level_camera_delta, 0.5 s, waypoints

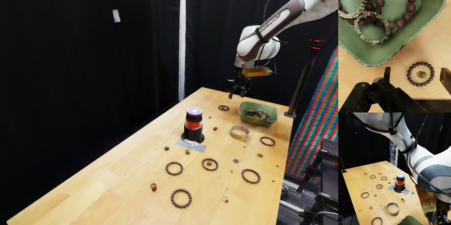R 360 395 856, -4 100 1, -95 -3 -31, 74. Camera 484, 0 50 87, 100 1 0

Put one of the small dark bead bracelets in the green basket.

R457547531499502496500
